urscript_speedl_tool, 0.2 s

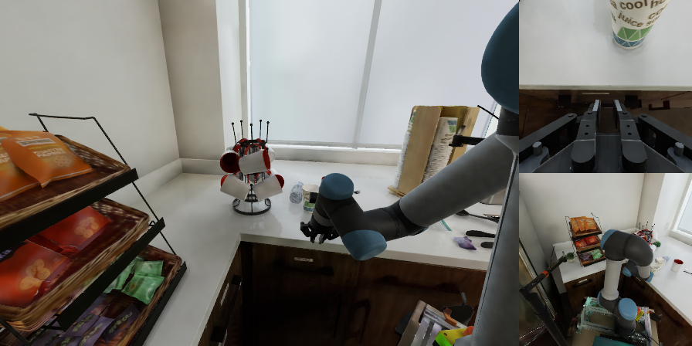R 198 456 589, 4 89 46, 99 4 -16, 18. Camera 504, 0 34 94, 100 0 0

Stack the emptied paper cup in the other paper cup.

speedl(in_tool([0.180, 0.082, -0.092, 0.13, -0.42, 0.04]), a=5)
rq_move(200)
